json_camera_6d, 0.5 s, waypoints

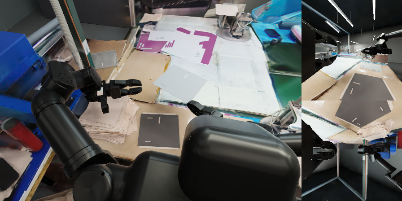R 182 16 773, -67 -58 47, 0 -63 -78, 2. L -56 -70 841, 99 -13 9, 1 62 79, 34. Camera 802, 0 -62 -78
{"right": {"position": [0.182, 0.016, 0.773], "rotation": [-0.745, 0.521, -0.416, -0.002, -0.625, -0.780], "gripper": 0.002}, "left": {"position": [-0.056, -0.070, 0.841], "rotation": [0.158, 0.777, -0.609, 0.007, 0.616, 0.788], "gripper": 0.034}}

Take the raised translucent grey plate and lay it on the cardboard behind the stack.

{"right": {"position": [0.171, 0.020, 0.773], "rotation": [-0.730, 0.532, -0.430, 0.005, -0.624, -0.781], "gripper": 0.000}, "left": {"position": [-0.056, -0.070, 0.841], "rotation": [0.158, 0.778, -0.609, 0.006, 0.616, 0.788], "gripper": 0.035}}
